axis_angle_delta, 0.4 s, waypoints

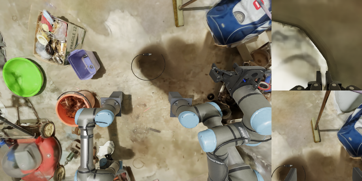R 375 -336 772, 50 2 -87, 1 -100 -1, 87. L -694 392 40, 2 -1 -100, -85 -52 -1, 9. Camera 433 16 1442, -26 5 -97, -1 -100 -5

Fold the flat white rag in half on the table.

left position: -1.1 -0.9 2.3; rotation: -0.85 -0.44 0.29 3.9; gripper: 0.0
